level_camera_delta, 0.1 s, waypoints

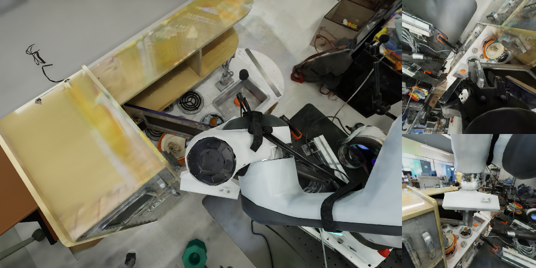R 34 620 181, 6 94 34, -99 0 16, 54. Camera 973, 0 95 33, 100 0 0

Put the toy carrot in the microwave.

R500440480
